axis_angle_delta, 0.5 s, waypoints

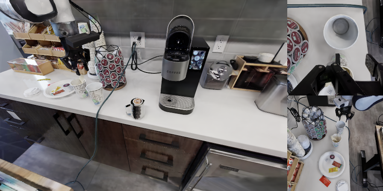R 499 -124 219, 6 2 -100, -98 19 -6, 49. Camera 68 -581 473, 76 24 -60, 29 -96 -1

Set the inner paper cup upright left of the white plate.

position: 1.3 -2.8 -5.3; rotation: -0.25 0.95 0.20 3.6; gripper: 4.9
